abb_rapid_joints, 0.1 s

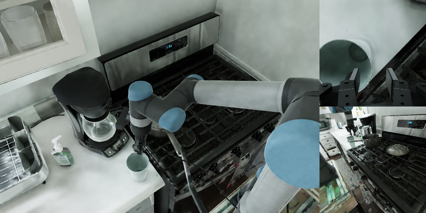R joints -164 -87 116 -117 -84 -25, 396 275 162, -6 8 -99, 64 -76 -11, 34. Camera -59 516 991, 53 -38 -75, -58 -81 0
MoveAbsJ [-164.4,-86.7,116.2,-117.2,-84.2,-24.6], vmax, fine, tool0;
g_MoveTo 34.3;

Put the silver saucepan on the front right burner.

MoveAbsJ [-170.3,-90.1,119.0,-123.1,-94.8,-36.6], vmax, fine, tool0;
g_MoveTo 34.1;
